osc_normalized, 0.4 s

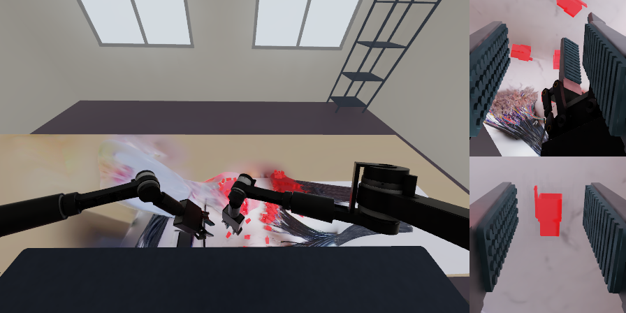R 388 -1 62, 4 5 -100, -61 -79 -6, 35. L 347 92 177, 0 -43 -90, 100 -1 1, 38. Base. Camera 105 -2 893, 70 -2 -72, -1 -100 2

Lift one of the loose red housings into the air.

[-0.010, 0.011, -0.019, 0.000, 0.000, 0.000, 0.15, -0.009, -0.008, -0.018, -0.042, -0.002, -0.004, 0.12, 0.000, 0.000, 0.000]
